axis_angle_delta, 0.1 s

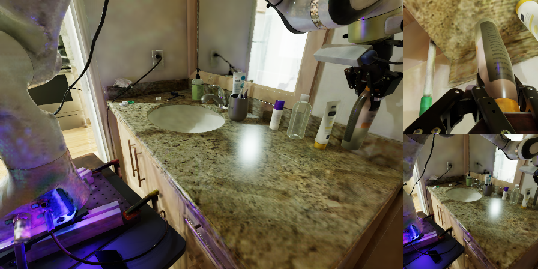R 653 -495 183, 28 -24 -93, 66 76 0, 35. Camera -17 -506 327, 66 61 -45, 68 -73 2

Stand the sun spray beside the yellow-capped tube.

position: 2.3 -1.2 -2.8; rotation: 0.08 0.07 0.99 5.3; gripper: 0.0
